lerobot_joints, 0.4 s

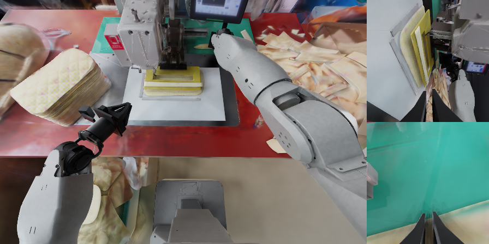R joints -47 -1 29 31 -42 -19 -27, 902 -127 19, 77 -14 -62, -21 -98 -4, 8. L joints -26 16 9 -120 114 24 -25, 468 250 110, 86 -40 -31, 30 -8 95, 7. Camera 261 54 516, 35 0 -94, 1 -100 0
{"right_j1.pos": -47.3, "right_j2.pos": -1.5, "right_j3.pos": 29.5, "right_j4.pos": 31.4, "right_j5.pos": -41.8, "right_j6.pos": -19.3, "right_j7.pos": -26.7, "right_grip.pos": 9, "left_j1.pos": -26.2, "left_j2.pos": 16.4, "left_j3.pos": 8.6, "left_j4.pos": -120.4, "left_j5.pos": 114.0, "left_j6.pos": 23.5, "left_j7.pos": -24.7, "left_grip.pos": 7}

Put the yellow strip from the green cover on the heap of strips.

{"right_j1.pos": -46.7, "right_j2.pos": -2.0, "right_j3.pos": 29.5, "right_j4.pos": 33.6, "right_j5.pos": -41.9, "right_j6.pos": -20.6, "right_j7.pos": -26.9, "right_grip.pos": 10, "left_j1.pos": -26.2, "left_j2.pos": 16.4, "left_j3.pos": 8.6, "left_j4.pos": -120.4, "left_j5.pos": 114.0, "left_j6.pos": 23.5, "left_j7.pos": -24.7, "left_grip.pos": 7}
